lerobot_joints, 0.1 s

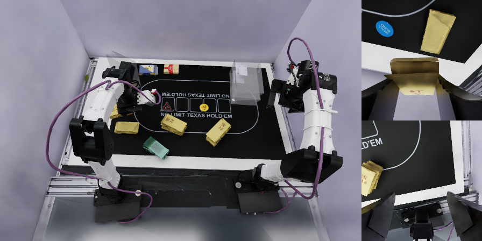R joints -18 80 89 -76 -1 0, 254 -389 252, 39 -12 -91, -31 -95 -1, 86. L joints -13 104 93 -73 0 74, 352 264 160, 12 -1 -99, -99 -8 -12, 54. Camera -147 67 933, 48 -6 -88, -8 -100 2
{"right_j1.pos": -18.4, "right_j2.pos": 79.7, "right_j3.pos": 89.3, "right_j4.pos": -75.7, "right_j5.pos": -0.9, "right_j6.pos": -0.1, "right_grip.pos": 100, "left_j1.pos": -13.5, "left_j2.pos": 103.9, "left_j3.pos": 93.4, "left_j4.pos": -73.2, "left_j5.pos": 0.3, "left_j6.pos": 73.8, "left_grip.pos": 63}

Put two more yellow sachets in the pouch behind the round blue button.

{"right_j1.pos": -18.4, "right_j2.pos": 79.7, "right_j3.pos": 89.3, "right_j4.pos": -75.7, "right_j5.pos": -0.9, "right_j6.pos": -0.1, "right_grip.pos": 100, "left_j1.pos": -4.6, "left_j2.pos": 100.8, "left_j3.pos": 102.0, "left_j4.pos": -69.3, "left_j5.pos": 18.2, "left_j6.pos": 61.8, "left_grip.pos": 40}
